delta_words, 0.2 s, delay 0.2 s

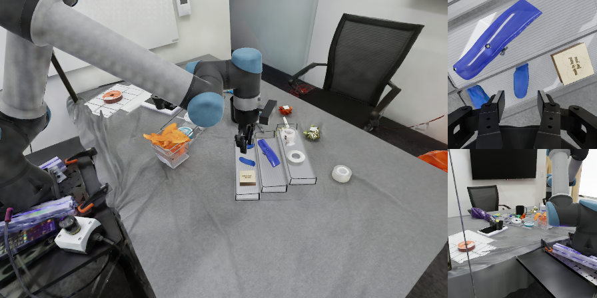R 46 518 584, 0 100 0, -41 0 -91, 39. Camera 611, -4 67 74, 100 6 0

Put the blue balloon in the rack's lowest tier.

R up 102 tipaway 0 open 46
